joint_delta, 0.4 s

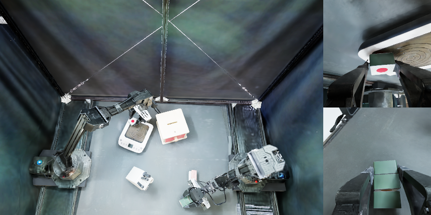R joints 19 10 63 -11 -42 3, -155 -126 35, -40 73 -55, 88 48 0, 36. L joints 41 41 -20 1 98 -2, 267 160 56, -30 38 -88, -76 -65 -2, 37. Camera -222 15 1254, 44 -1 -90, 2 -100 2

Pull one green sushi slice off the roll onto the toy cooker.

R500500500500500500488 L499501502494497504488
